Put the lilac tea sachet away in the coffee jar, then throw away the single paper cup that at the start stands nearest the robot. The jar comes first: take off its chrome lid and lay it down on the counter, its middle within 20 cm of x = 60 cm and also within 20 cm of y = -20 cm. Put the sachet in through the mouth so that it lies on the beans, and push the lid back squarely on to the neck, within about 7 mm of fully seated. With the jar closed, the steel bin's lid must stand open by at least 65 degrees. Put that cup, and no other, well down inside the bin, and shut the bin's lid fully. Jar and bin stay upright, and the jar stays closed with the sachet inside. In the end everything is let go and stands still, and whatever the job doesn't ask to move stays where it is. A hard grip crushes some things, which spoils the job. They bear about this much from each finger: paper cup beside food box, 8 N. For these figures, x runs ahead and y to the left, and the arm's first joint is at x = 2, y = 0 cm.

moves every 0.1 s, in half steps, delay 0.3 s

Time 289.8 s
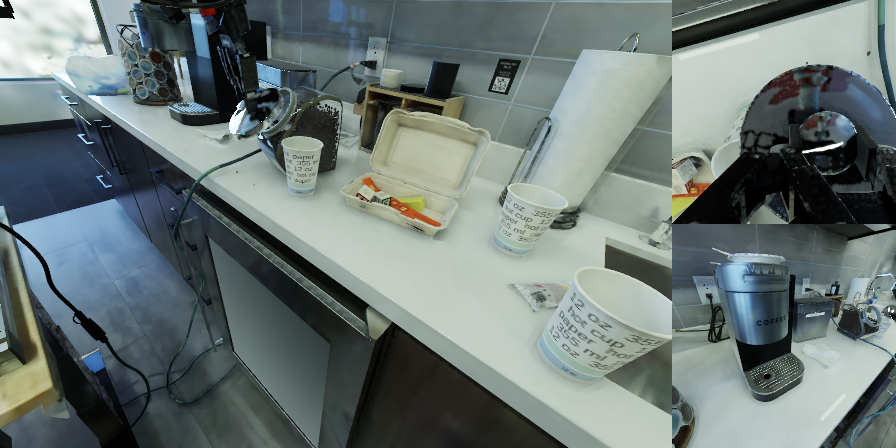C534 R460531397517597514444498583042e352429330

R505490561510500478490
R507494553509500482490
R516502541508500485490
R526508529505502489490
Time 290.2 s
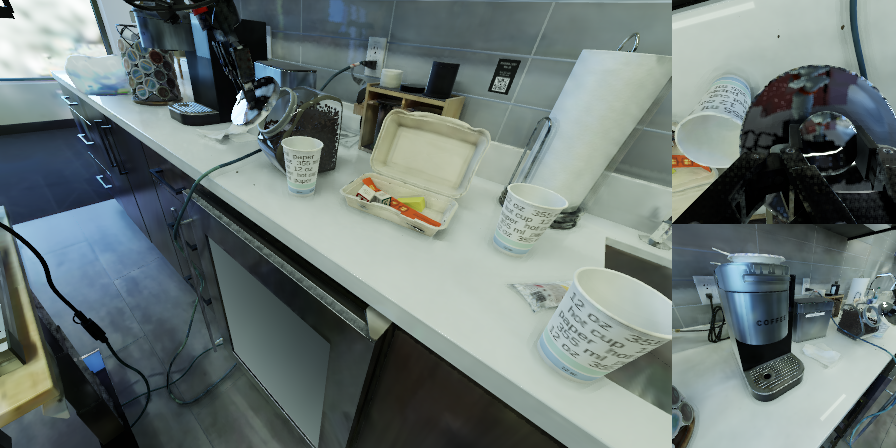C534 R457529406526595519443499582042e350429329

R533514523504502493490
R533514523502502492490
R535512523501502494490
R537510524501502494490
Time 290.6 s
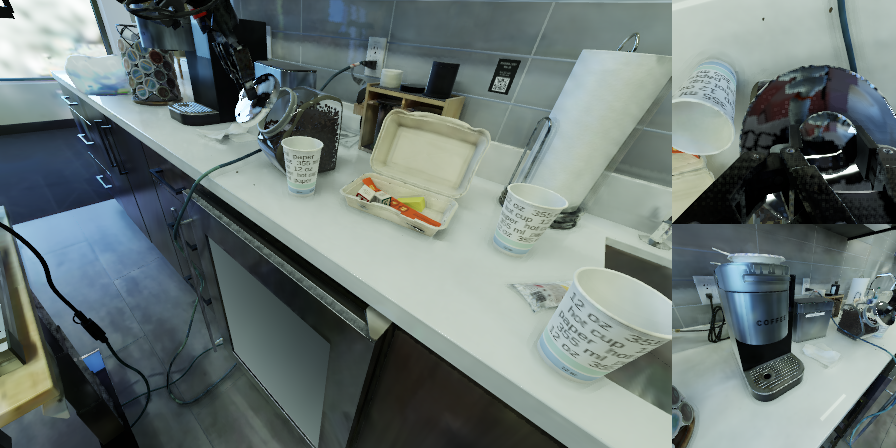C534 R457530410529593521442499582042e350429330

R539506526501502494490
R539506526504502493490
R535502523504502493490
R530500520503502495490
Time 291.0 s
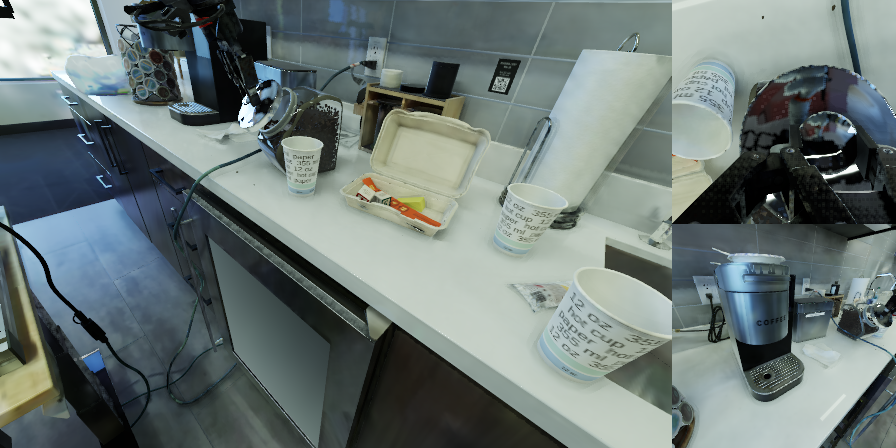C534 R459533411529594521442500582042e352429332

R527496517503502495490
R527494517503502495490
R525492517503502495490
R525494517503502495490
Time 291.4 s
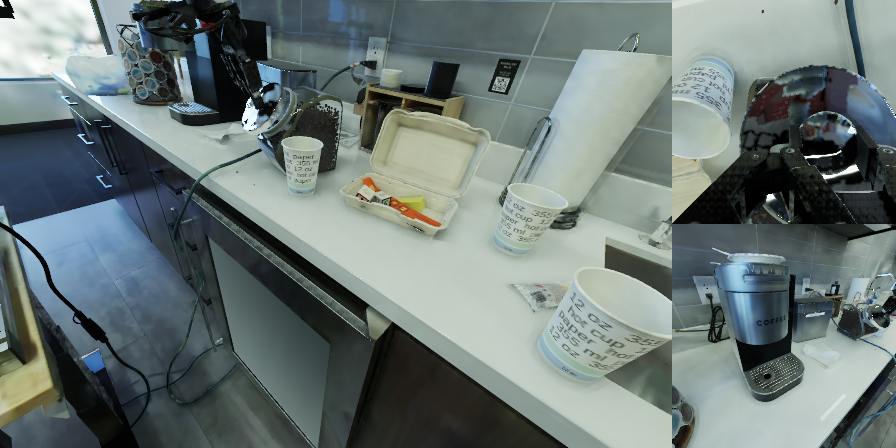C534 R460534412529593521442500582042e354429334

R521496514
R514498510
R509500504
hold
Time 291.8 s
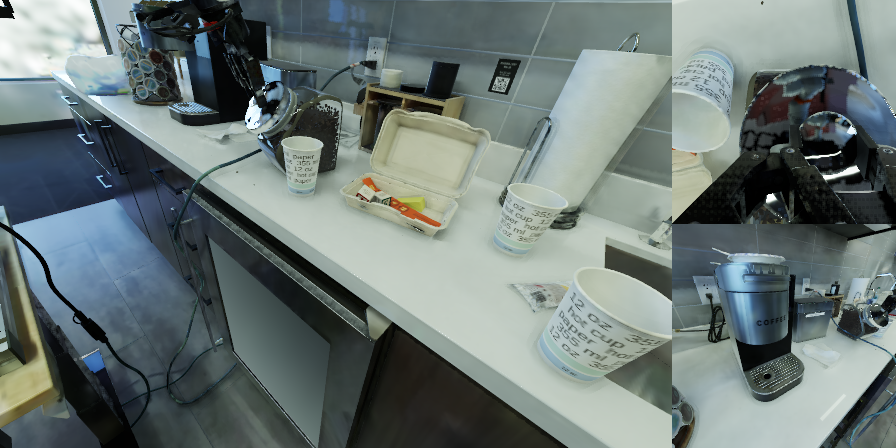C534 R462533414531593522443500582042e355430334

hold
hold
hold
hold
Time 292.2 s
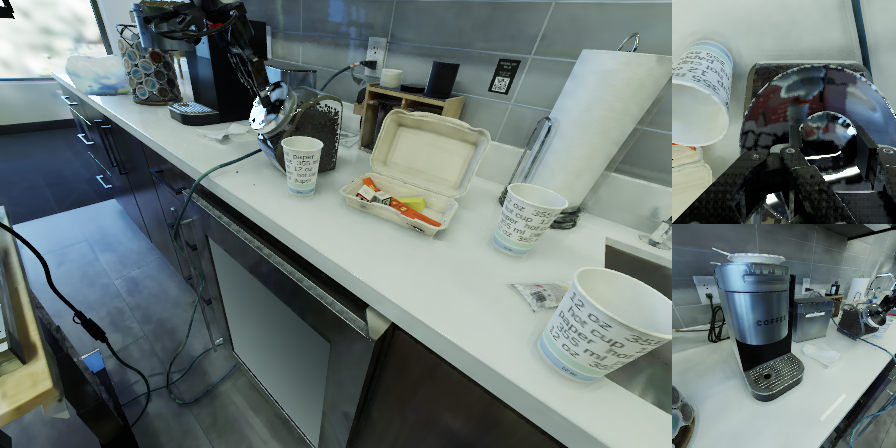C534 R463534415532592522443500582042e356430335

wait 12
R496500499
R496502499
R496502499
R496502499
hold
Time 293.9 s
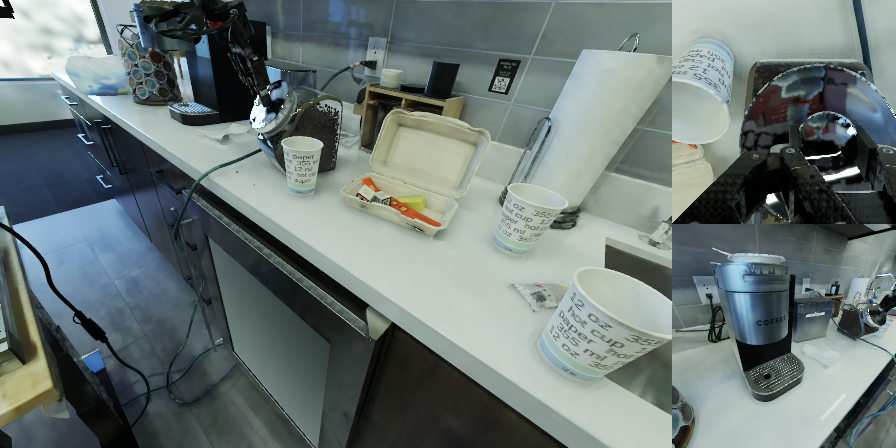C534 R463533414532592522443500582042e356430335

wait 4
R501502502
R503504503
R505506503
R507506504
R509508506500498502490
R509510506
R511512507
R512512509
R512512509
R512512509
R512510509
R514510510
R514508510
R512504509
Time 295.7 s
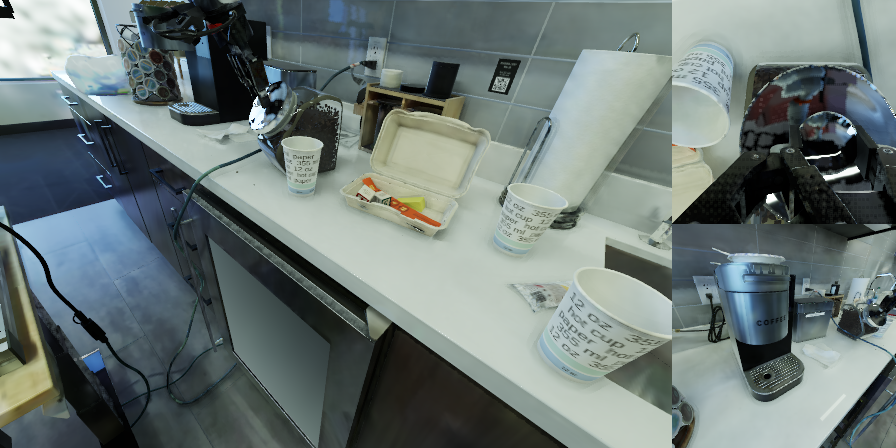C534 R463534414531592521443500582042e356430335

R512504509
R512502509
R509500506
R507498504
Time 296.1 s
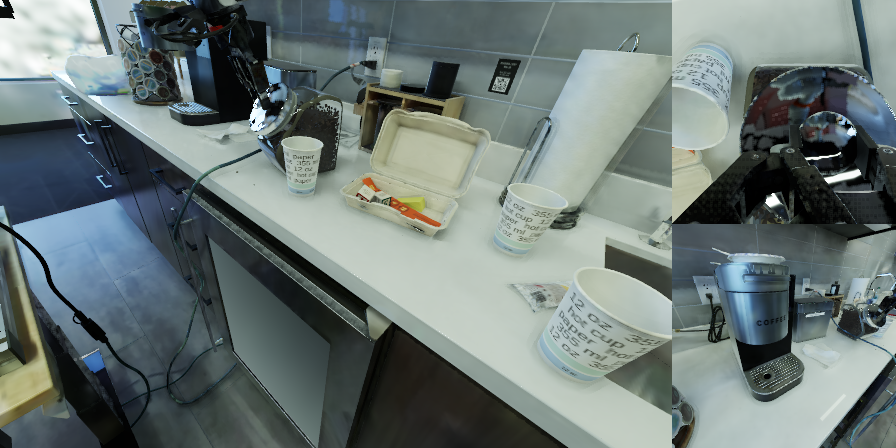C534 R463535414531593522443500582042e356430336

R503494503
R500492500
R500492500
R500492500
R500492500
R500492500
R500492500
R498494500
R497498497
R497500497
R495500497
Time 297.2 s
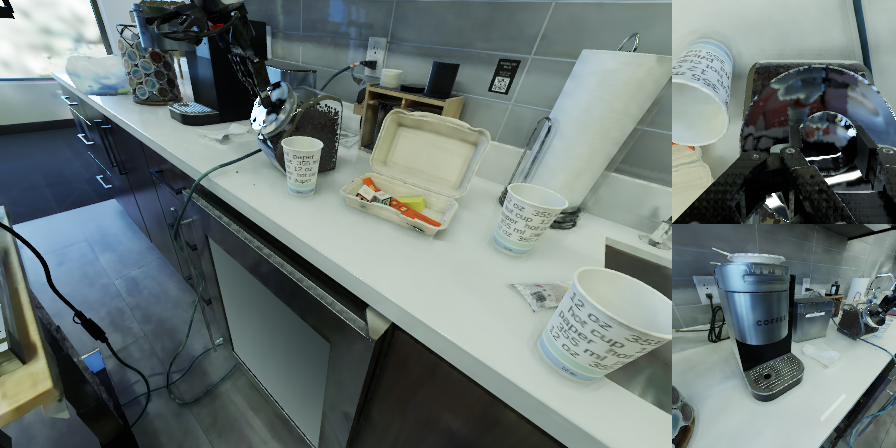C534 R464534415531592522443500582042e356430336

R495500497
R497500497
R497498497
hold
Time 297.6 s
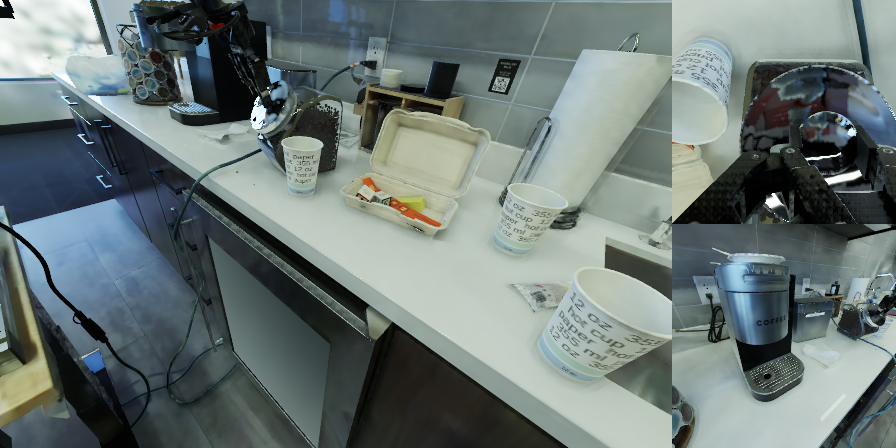C534 R463534415531592522442500582042e356430336

hold
hold
hold
hold
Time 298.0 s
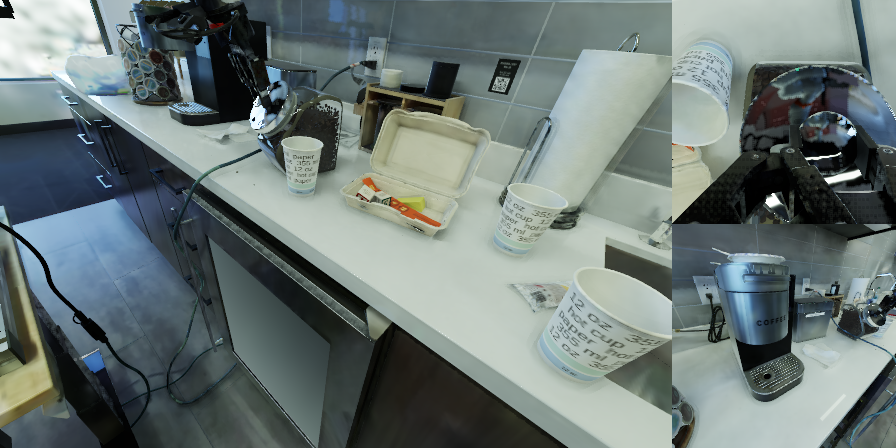C534 R463534415531593522442500582042e356430336

hold
R502504500
R504504501
R505506503
R505508503
R507508504498502500490
R509510506
R509510506
R509510506
R509510506
R509510506
R511508507
R511504507
R509502506
R509502504
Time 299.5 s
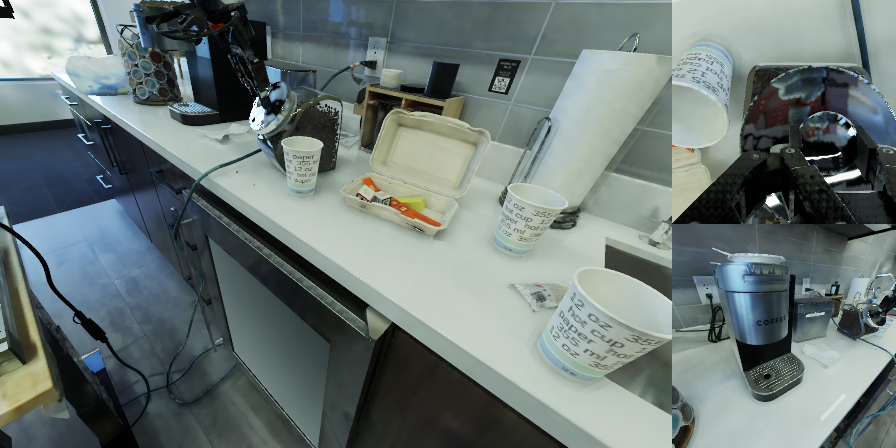C534 R463534415530593521442500582042e356430336

R505498503
R504496501
R500492498
R497490497
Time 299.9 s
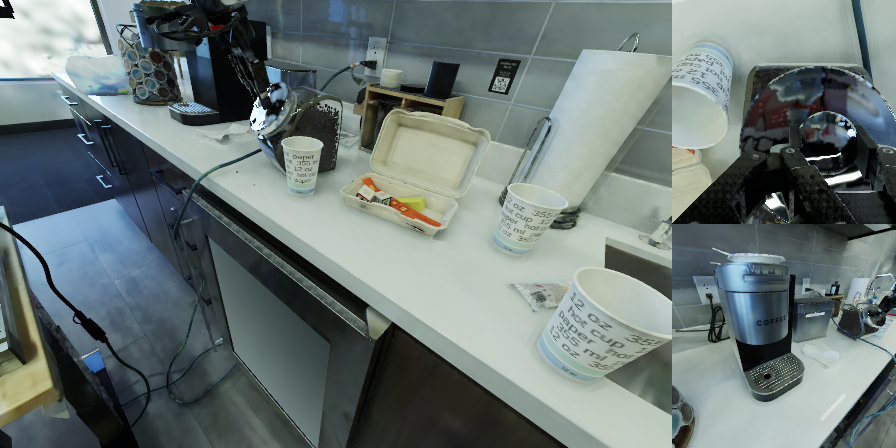C534 R463534415530593521443500582042e356430336

R497490497
R497492497
R495494497
R495494495
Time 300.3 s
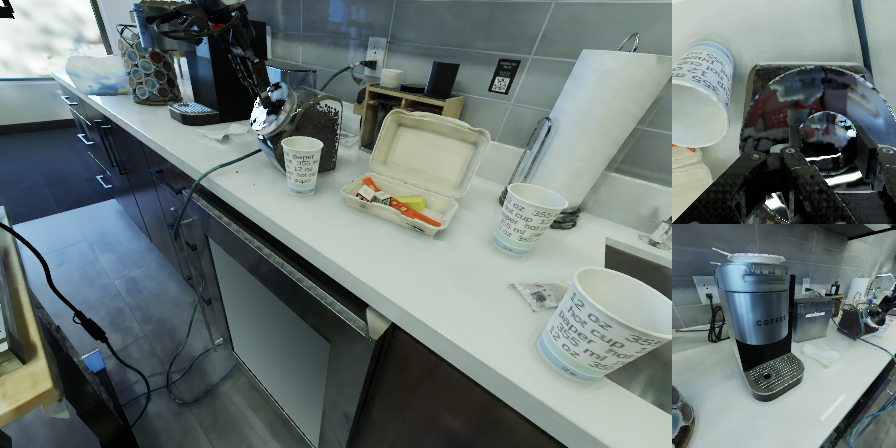C534 R464534415531593521443501582042e356430336

R493496494
R493496496
R493496496
R493494496
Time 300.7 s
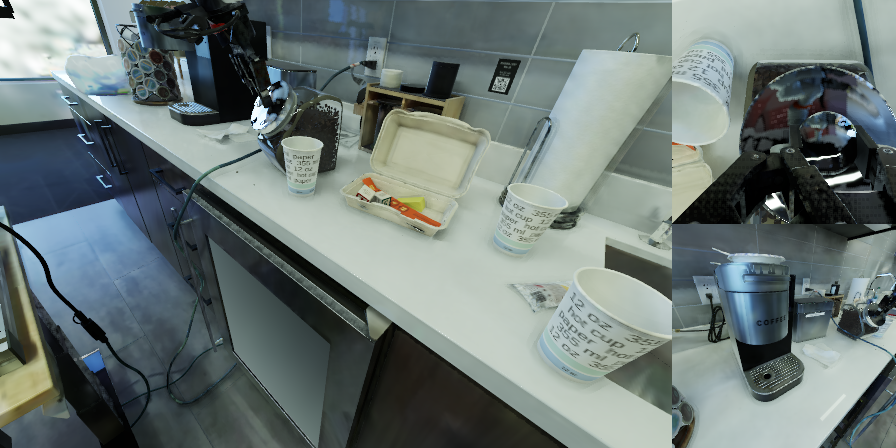C534 R464534415531593521443501582042e356430336

R495496497
R495498497
R497500497
R497502497
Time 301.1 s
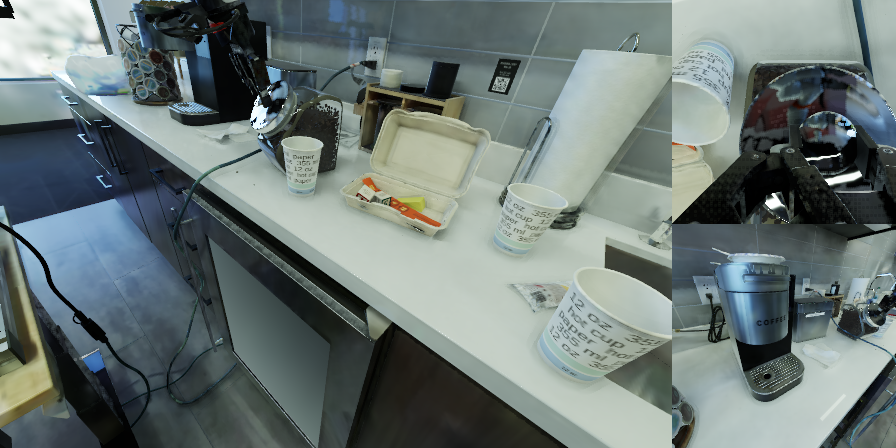C534 R463533415531593521443501582042e356430336

R497504497
R497502497
hold
hold
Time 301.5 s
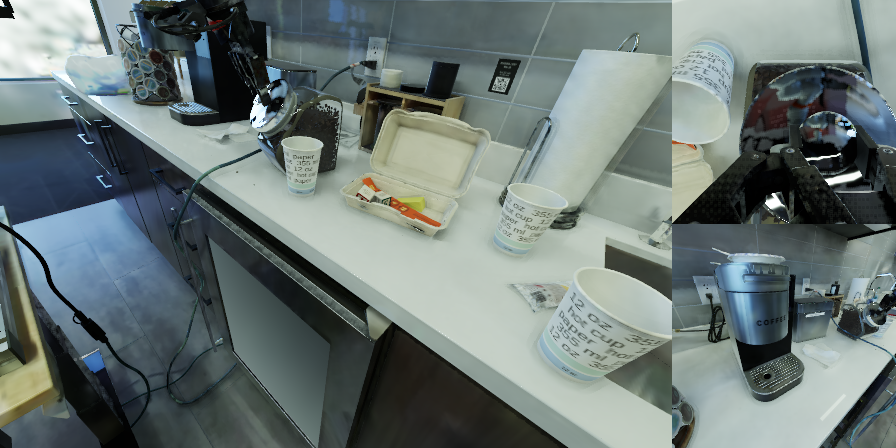C534 R463533415531593521443501582042e356430335

hold
hold
hold
hold
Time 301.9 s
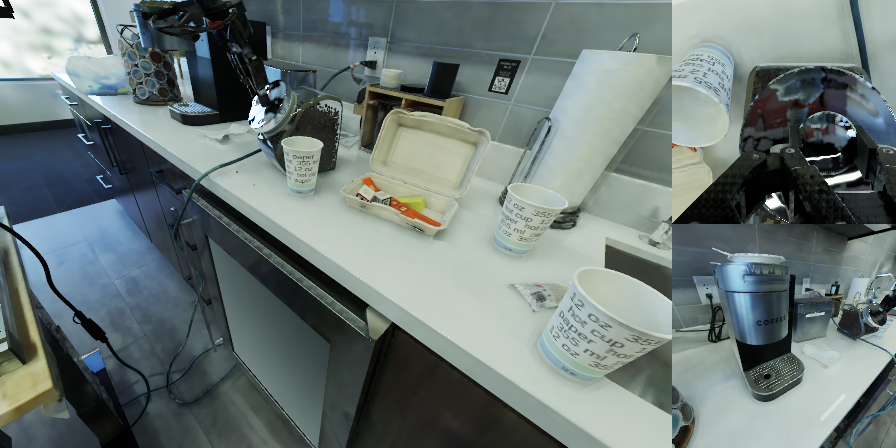C534 R463533414531593521443501582042e356430335

R504502501
R506504501
R507506504
R507506504
R509508506
R511510507
R512510509
R514512510
R514512510
R514512510
R514510510
R514508510
R514506510
R514502510
R510500509
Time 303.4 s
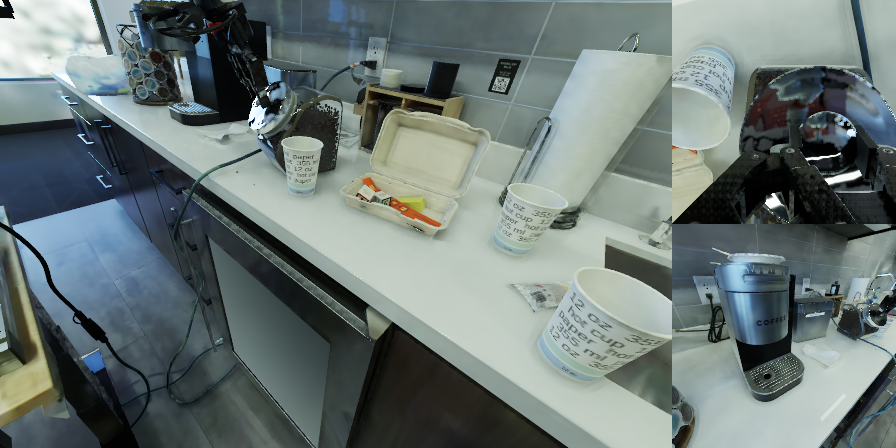C534 R463534414530593520443501582042e356430336

R510500509
R510500509
R507496506
R505494505
R501490502
R498488500
R498488500
R498488500
R498488500
R498490500
R494494499
R493496496
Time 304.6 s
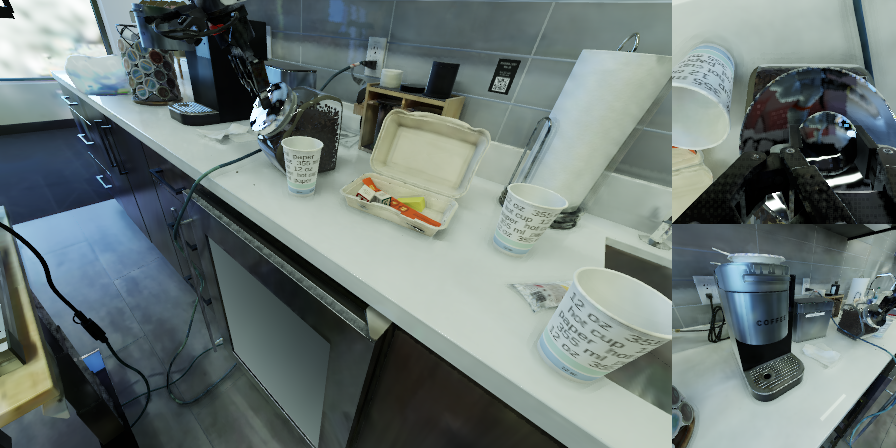C534 R463534415531593521443501582042e356430336

R493496496
R493498496
R493498494
R493500496
R493500496
R493500496
R495502497
R497504497
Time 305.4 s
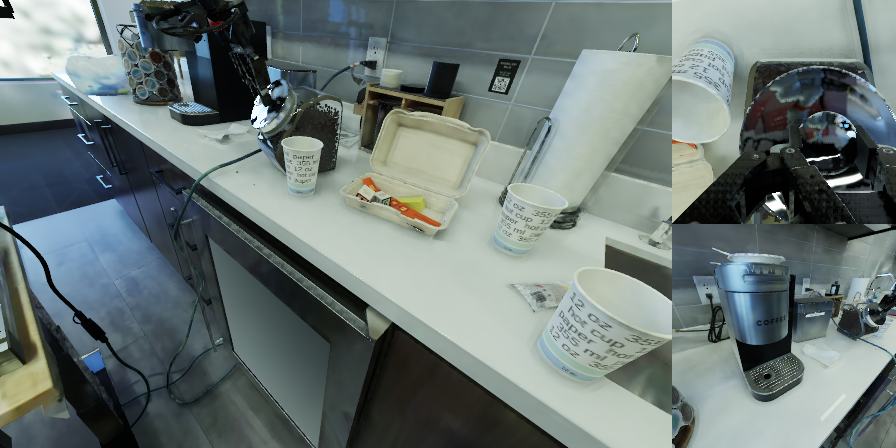C534 R463533415532593521443501582042e356430336

R499504498
hold
hold
hold
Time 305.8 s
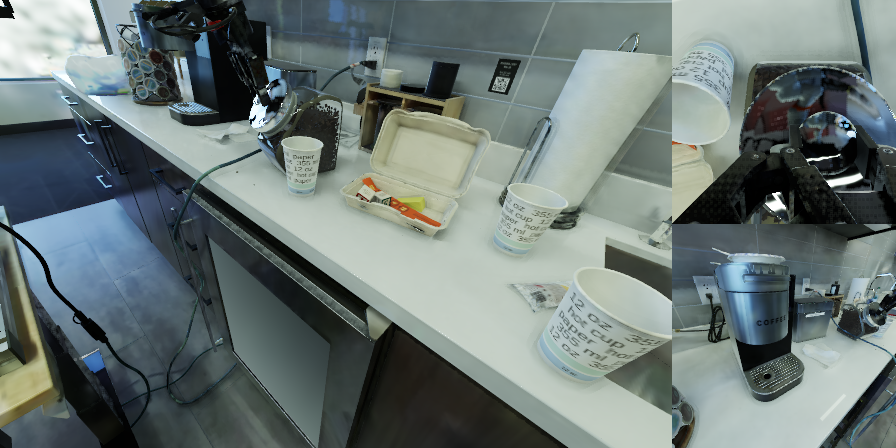C534 R463533414531593521443501582042e355430335

hold
R504500501500500502490
R505500503497502503490
R507500506
R511500507
R514502510
R514504512
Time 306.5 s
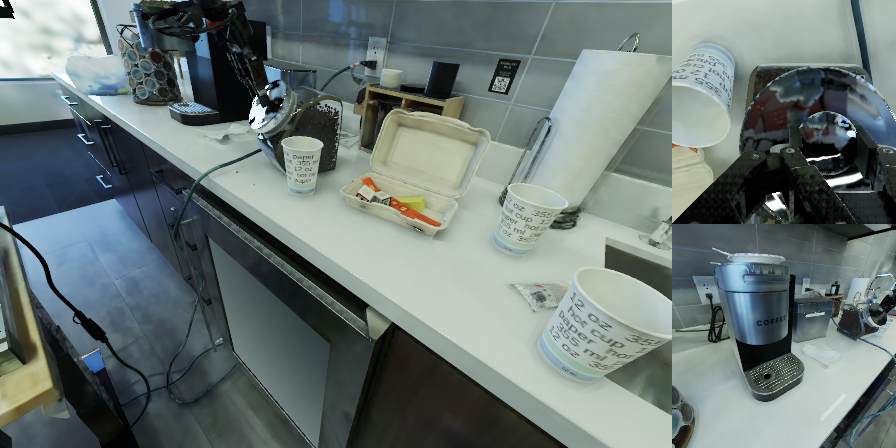C534 R462533414531593520443501582042e355430335

R515506512
R517508513
R517508513
R515508512
R514506512
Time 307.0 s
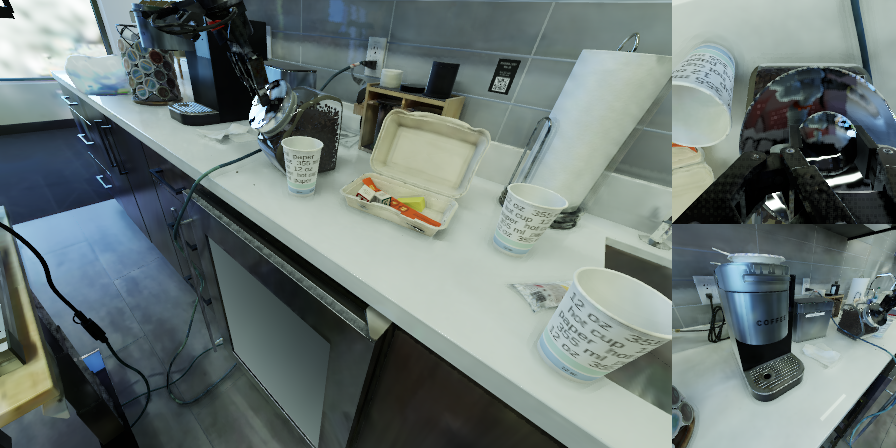C534 R463533414531593520443501582042e356430335

R514506510
R512504509
R512504509
R512504509
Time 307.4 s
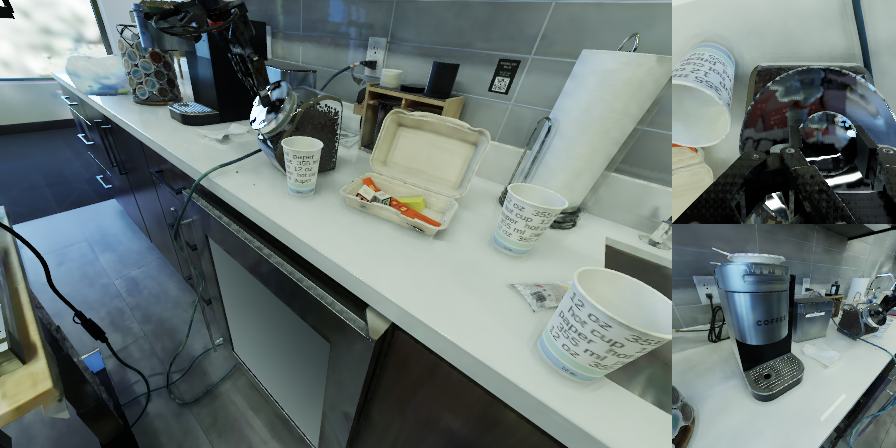C534 R463534414531593520443501582042e356430336

R508504508
R505504505
hold
hold
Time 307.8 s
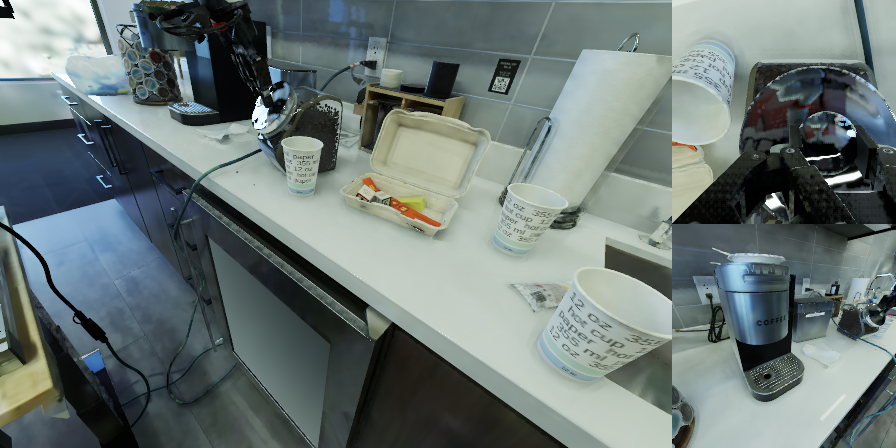C534 R465534415530593519443501582042e357430337

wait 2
R503502505
R507506506
R510508509
R512512509502498499490
R515516512
R521516514
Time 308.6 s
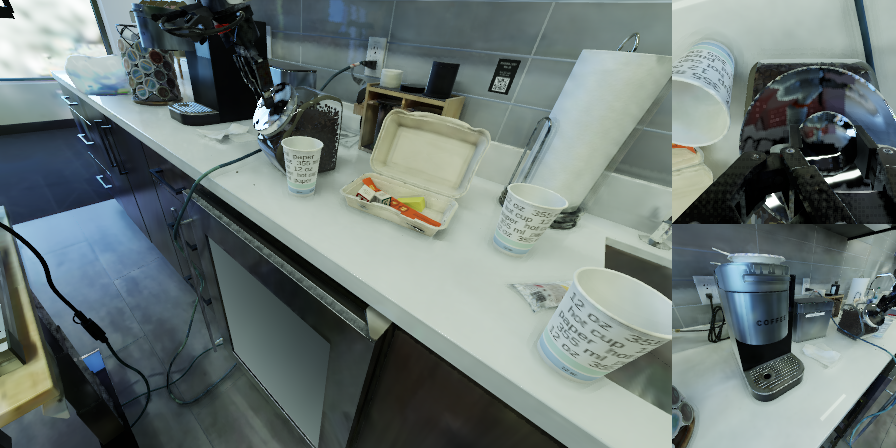C534 R465534415530594519444501583042e358431338

R521516514
R521516514
R521516514
R521516514
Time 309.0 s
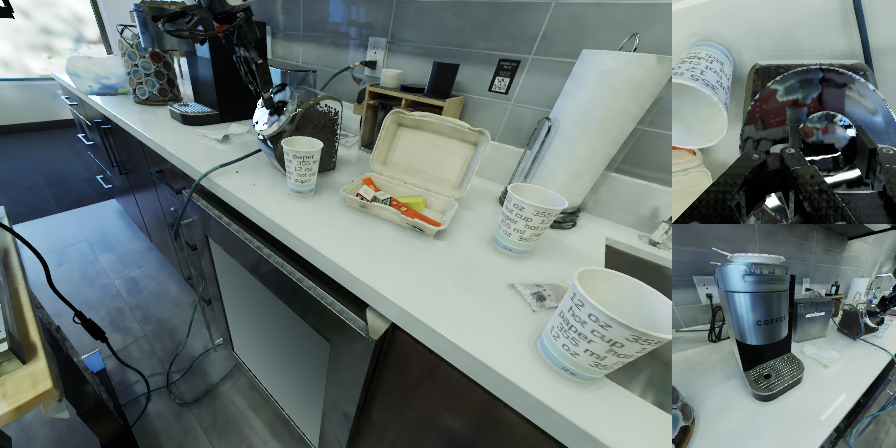C534 R465535416529594519444500583042e358431338

R521516514
R521516514
R521516514
R521516514
R523520514
R525524517
R528526519
R530530520
R530530520
R529528518
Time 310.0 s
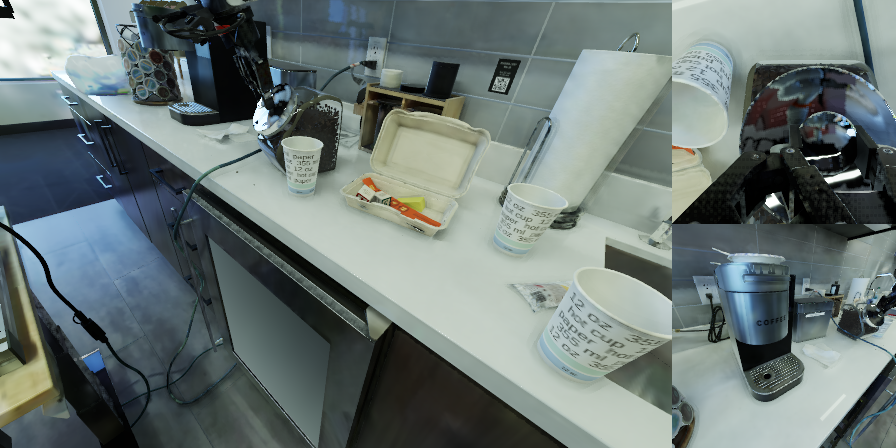C534 R465535416529594520444500583042e358431338

R525524515
R526522513
R526522513
R526522513
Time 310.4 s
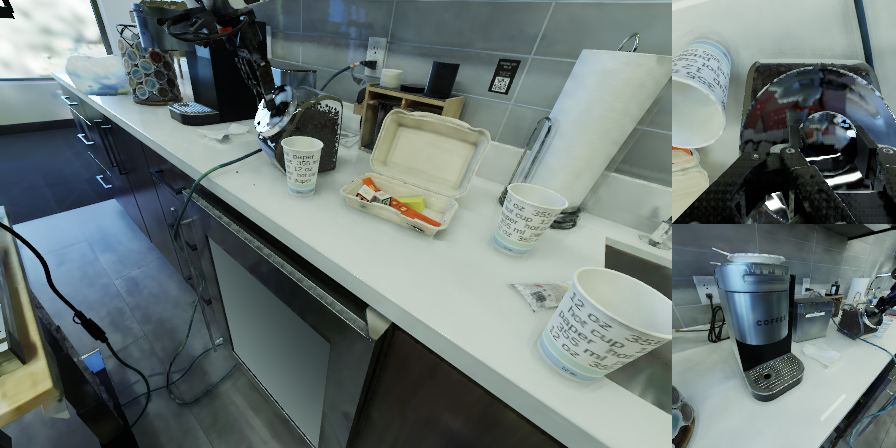C534 R465536416529594519444500583042e359431339

R526522513
R526522513
R515512508503498497520
R504500501503498497520
R502500500503498497520
R502500499501498496514
R500502498501498496505
R499502498
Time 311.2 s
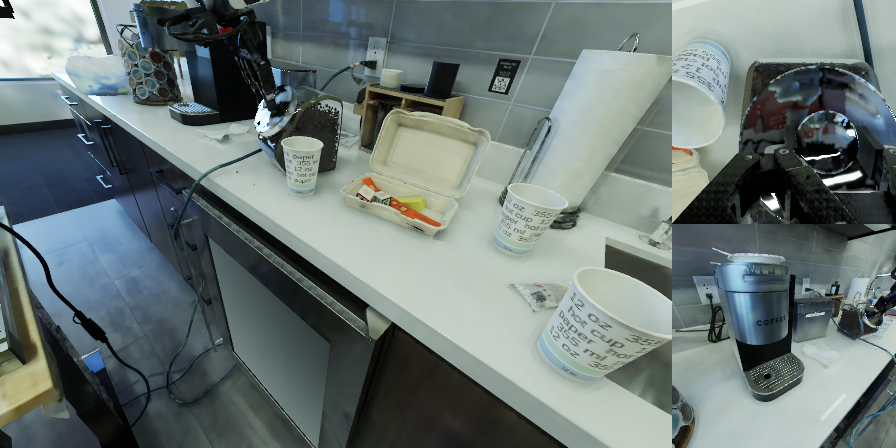C534 R466535417529594520444500583057e359431339

R499500498
hold
R481472487
R462446478
R450438504503496495500
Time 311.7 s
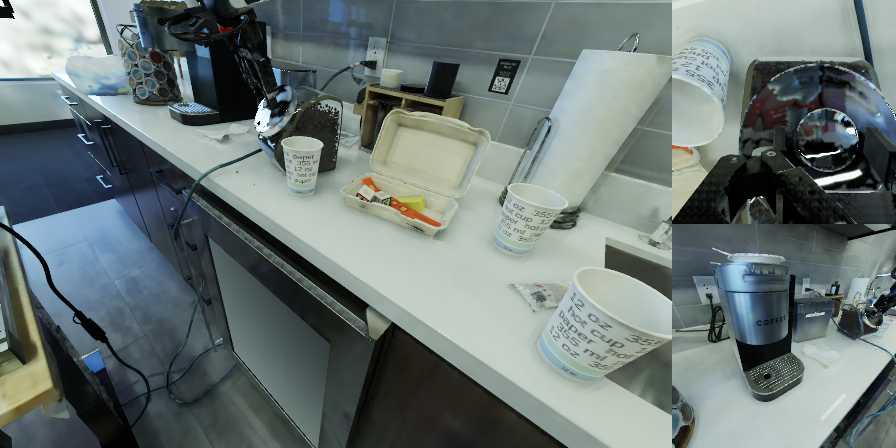C534 R466535417529594520444500583062e359431338

R437442528504494493500
R432454549504494493500
R443474539
R453486546503496497500
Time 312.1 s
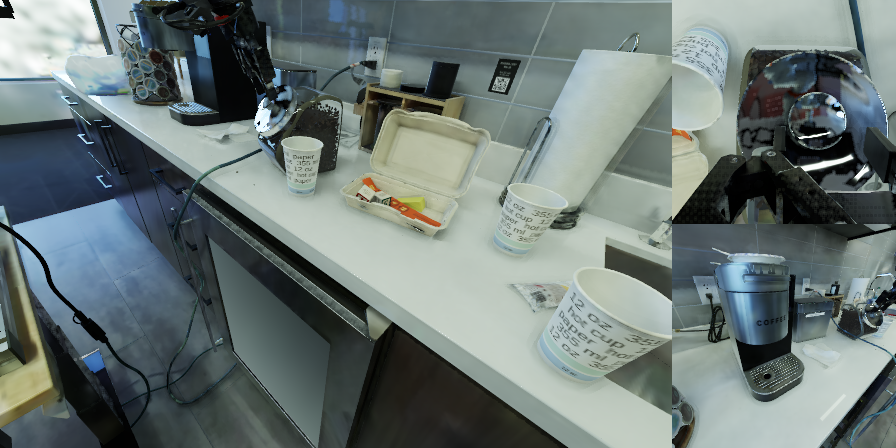C534 R463528419532592523442499582062e356430336

R460492554503496495500
R462492569504496491500
R468494560504496493500
R471500567504496493500
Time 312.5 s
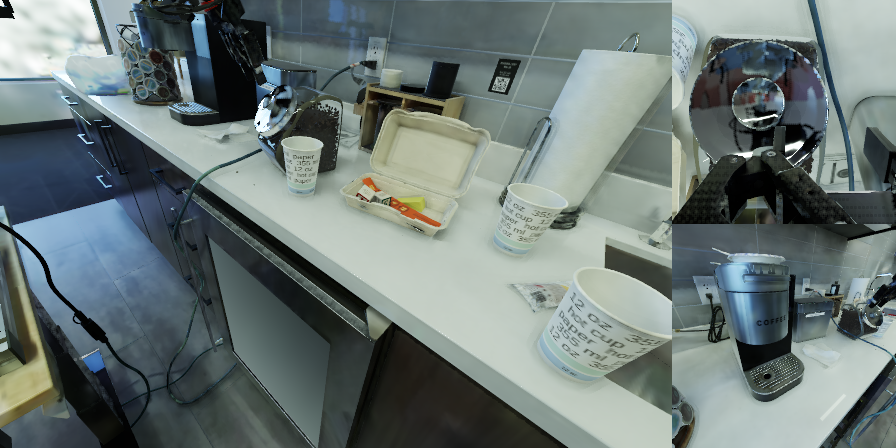C534 R456524428533591526440499580062e353429335

R478502573504496491500
R478504585507496489500
R484504572504498493500
R485506577506496493500
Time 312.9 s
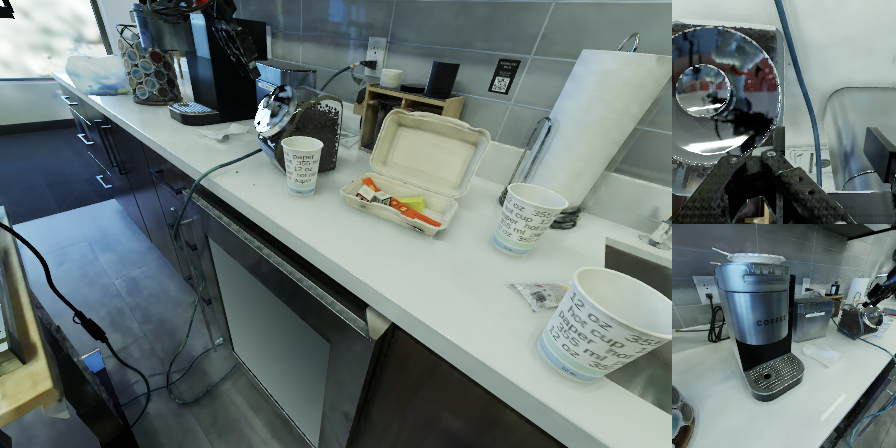C534 R451523438536589530438499578062e353430337

R488504581506496491500
R485506591506496491500
R487506577504496493500
R488508581504496493500
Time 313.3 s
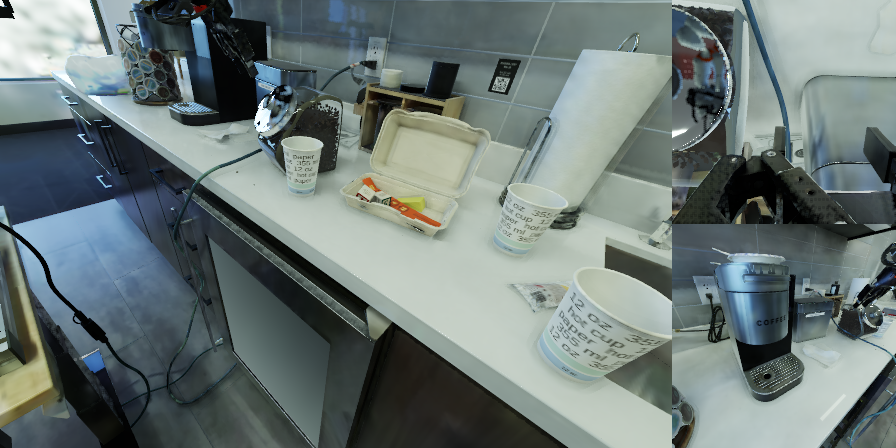C534 R447523450539586533436499577062e355431341

R489506586506496491500
R487506592507496489500
R488506580506496491500
R490506572506496493500
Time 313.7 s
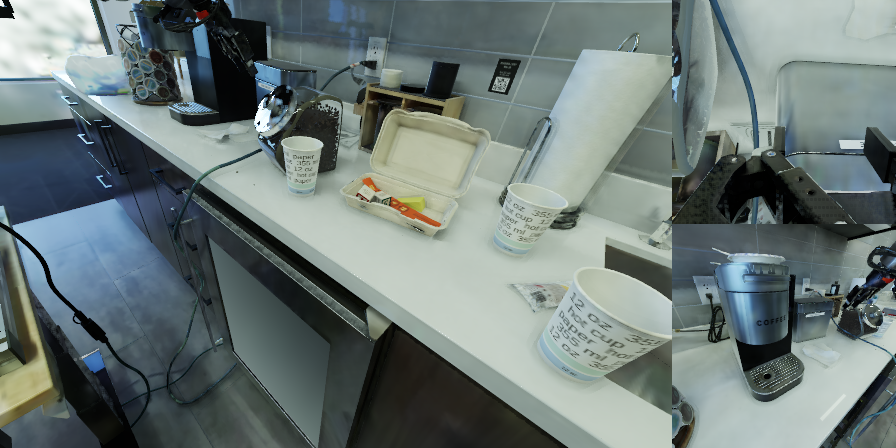C534 R444524461541584537434499575062e357432346

R494502565504498493500
R496500557504498493500
R496500550503498495500
R497500543503498495500
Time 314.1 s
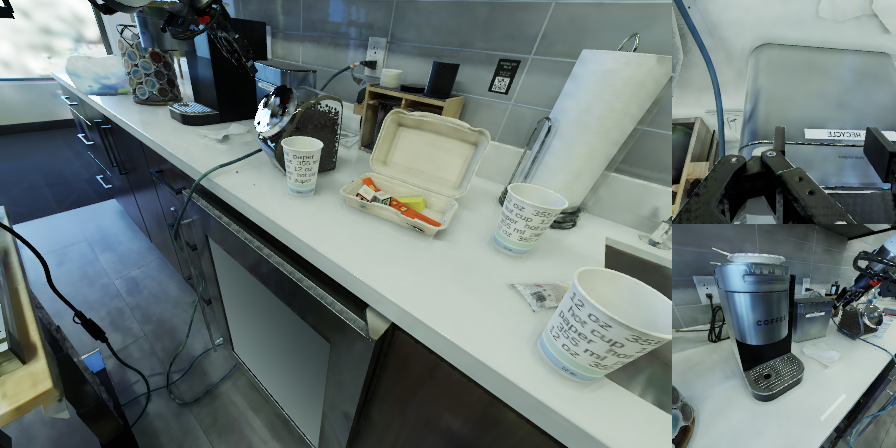C534 R441525472543581540432499574062e360434351

R499500535
R501500529
R501500527501498494500
R502500525
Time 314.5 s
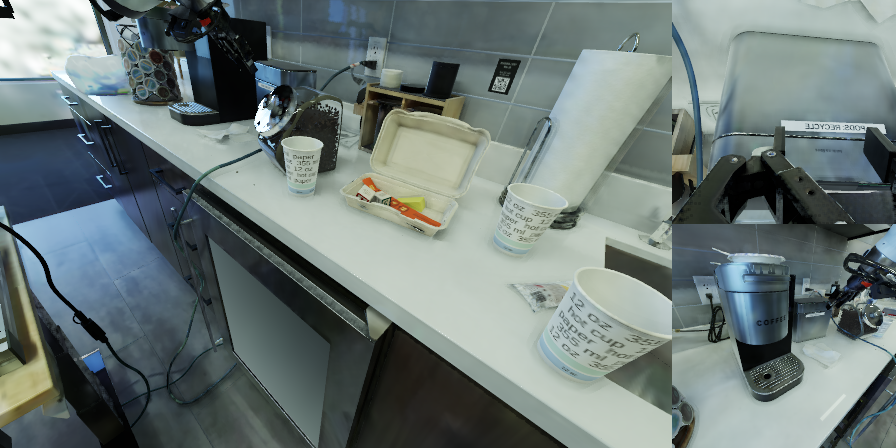C534 R439525478544580542431499573062e361436354

R502500525
R503500521
R504500516
R506500510
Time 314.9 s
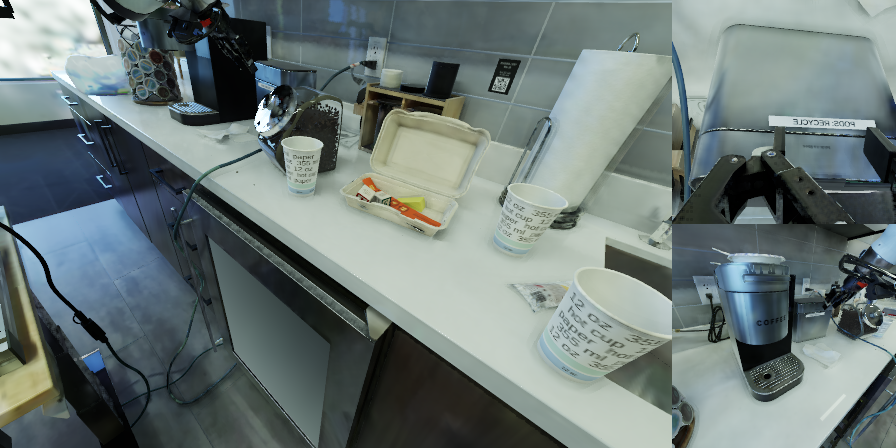C534 R438525481544579543431499572062e362436356

R507500504
R507500504
R506500501
R503500503
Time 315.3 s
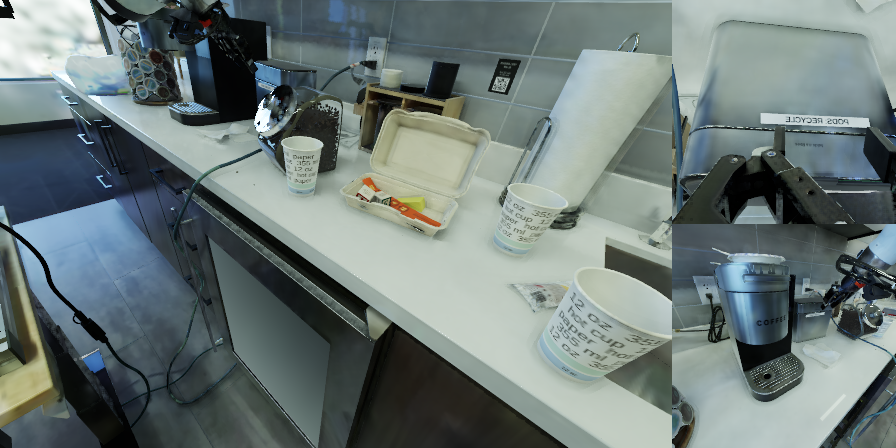C534 R438525482544579543431499572062e362437357

hold
hold
hold
hold
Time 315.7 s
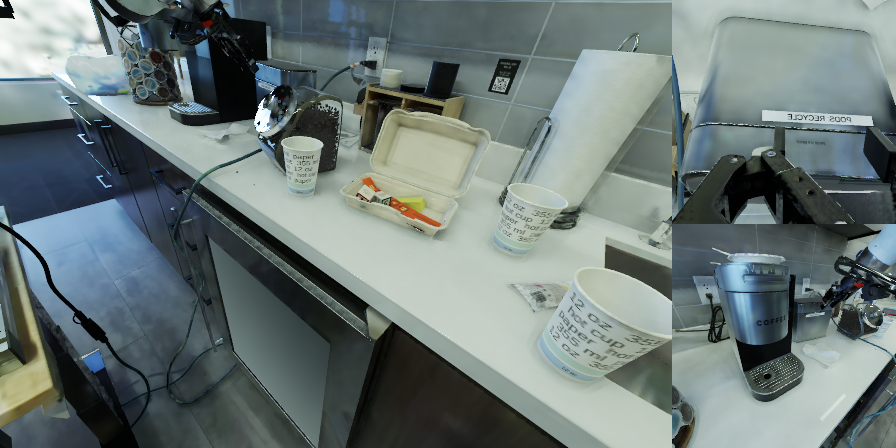C534 R439525483545578543431500572062e362437358

hold
R505502503502500499460
R512502509502500499460
R519504515503500497460
R521506522505500497460
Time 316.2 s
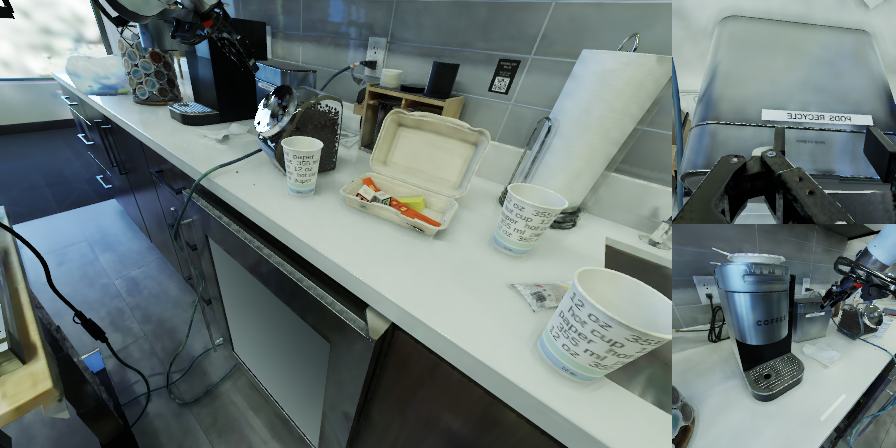C534 R439525483545578543431500572059e363437358

R522506526505498497460
R522506526505498497470
R515504520504498499479
R514500520504498499488
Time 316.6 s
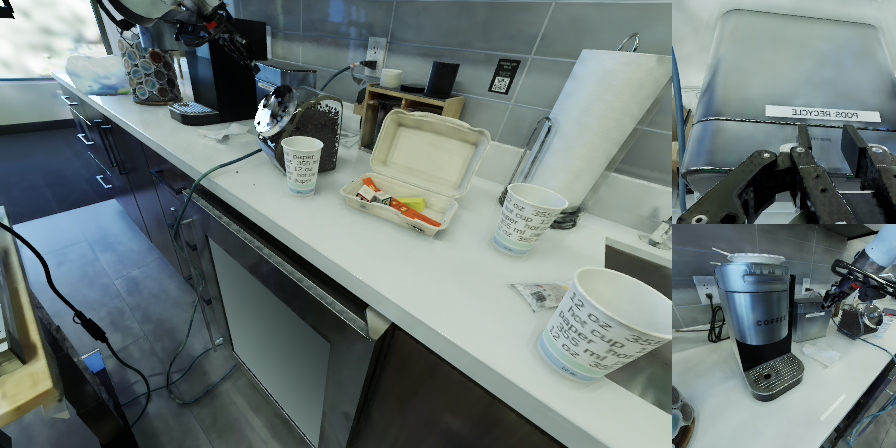C534 R442526485547577543431501573021e364438360

R514496518
R515494516
R515492516
R515492514
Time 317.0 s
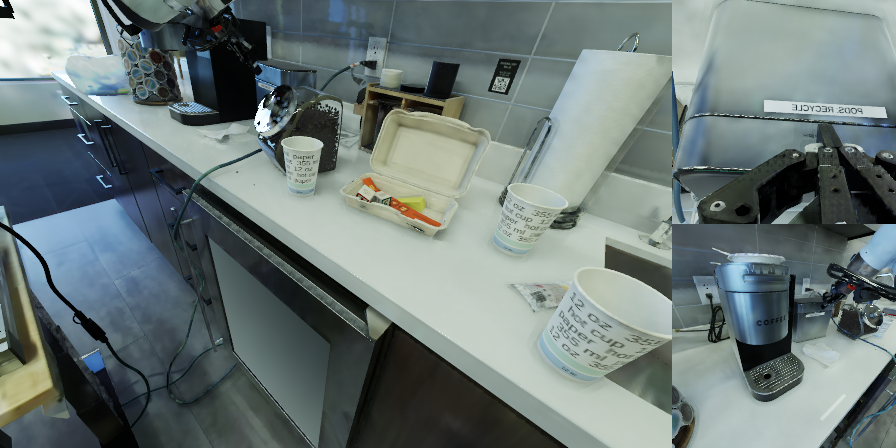C534 R444526487547576544431501572000e365440362

R515492512
R513496507
R509498504
R506502501
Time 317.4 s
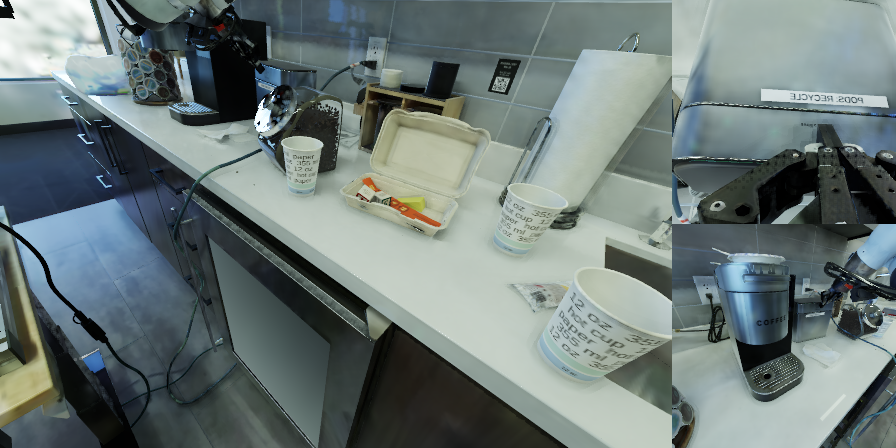C534 R446525489548575545431500573000e366441363

R504502499
R504502499
R505500497
hold
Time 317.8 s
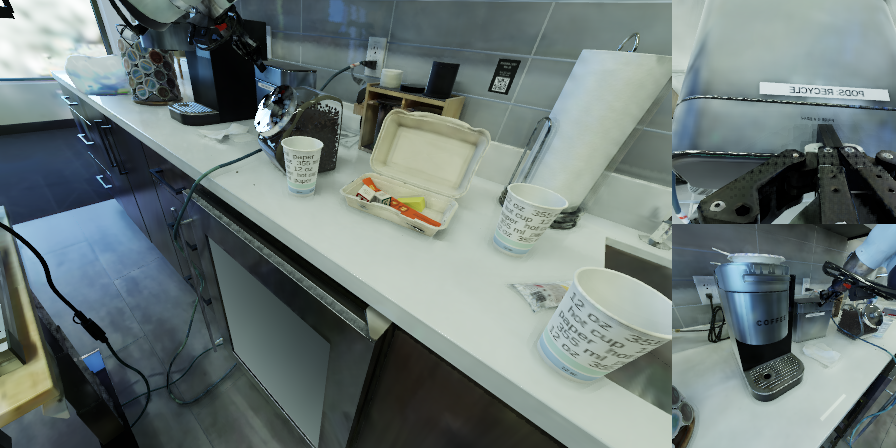C534 R446525490548575545431500573000e366441363

hold
hold
hold
hold
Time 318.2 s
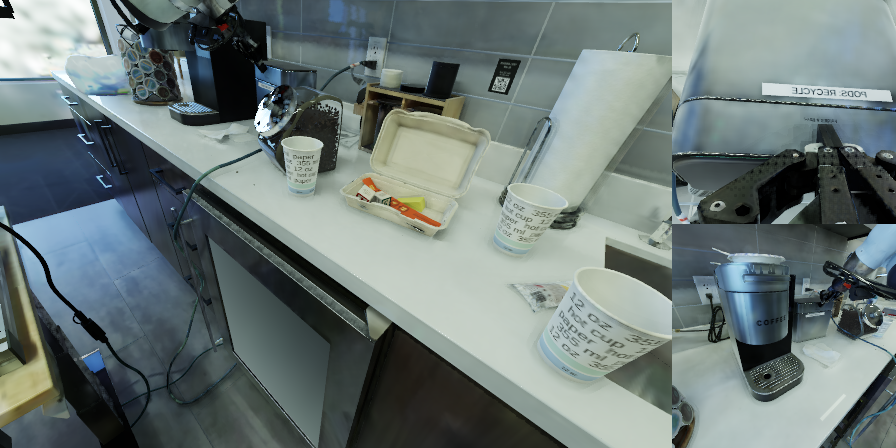C534 R447525489547576545431500572000e367441363

hold
hold
R503490505502500499500
R504482509
